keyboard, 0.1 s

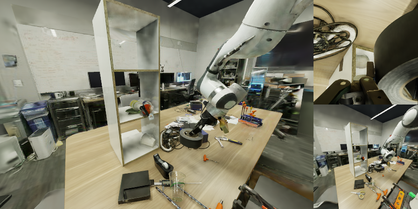R 212 357 602, -50 82 27, -50 -1 -87, 31. Camera 601, 0 28 96, 100 1 0

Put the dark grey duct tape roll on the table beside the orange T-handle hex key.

> d8 f26 w1 x31
